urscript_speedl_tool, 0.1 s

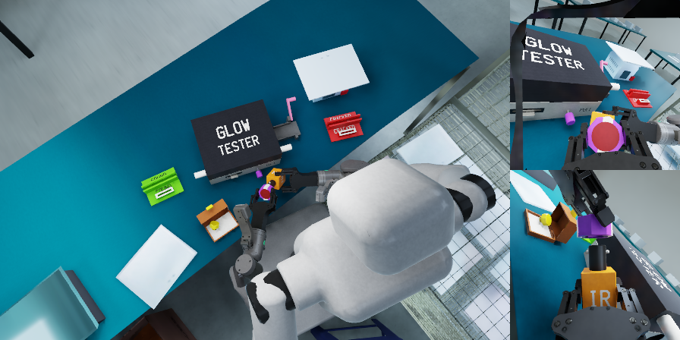R 92 1178 297, -100 2 -4, -4 -67 74, 46. L 43 1117 243, 20 23 95, 87 -49 -6, 48. Camera 1263, 1 96 27, 100 -1 0

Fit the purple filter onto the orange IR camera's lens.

speedl(in_tool([0.000, 0.000, 0.000, 0.00, 0.00, 0.00]), a=5) # right
rq_move(149) # right
speedl(in_tool([0.004, -0.001, 0.009, 0.00, 0.00, 0.00]), a=5) # left
rq_move(166) # left
